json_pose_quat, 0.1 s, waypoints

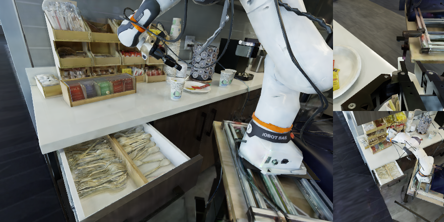R 345 -350 182, -88 -4 -48, -4 100 -1, 19. Camera 301 515 361, 9 -89 -46, -98 -15 9
{"arm": {"position": [0.345, -0.350, 0.182], "rotation": [0.512, 0.015, -0.859, 0.013], "gripper": 0.019}}

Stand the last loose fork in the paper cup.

{"arm": {"position": [0.369, -0.306, 0.202], "rotation": [0.471, 0.043, -0.881, 0.010]}}
